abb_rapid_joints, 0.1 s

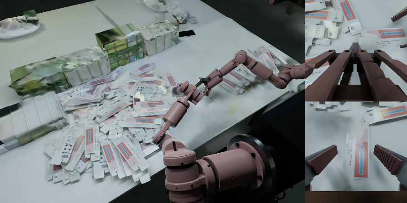R joints -58 80 81 -81 44 78 -38, 504 -101 33, 28 52 -81, 89 -46 1, 81. L joints -126 -107 137 -78 -1 76 -34, 530 29 55, 47 -32 -82, -57 -82 -1, 0. Camera -84 573 962, 55 -33 -77, -51 -86 0
T_ROB_R: MoveAbsJ [-58.0,80.4,80.7,-80.6,44.3,77.9,-37.6], vmax, fine, tool0;
T_ROB_R: g_MoveTo 80.8;
T_ROB_L: MoveAbsJ [-125.9,-107.0,136.6,-77.6,-0.9,75.9,-33.7], vmax, fine, tool0;
T_ROB_L: g_MoveTo 0.0;

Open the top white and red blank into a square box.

T_ROB_R: MoveAbsJ [-55.3,81.6,80.0,-76.9,43.3,78.5,-38.5], vmax, fine, tool0;
T_ROB_R: g_MoveTo 81.4;
T_ROB_L: MoveAbsJ [-126.1,-107.6,136.9,-76.5,-0.3,75.1,-34.1], vmax, fine, tool0;
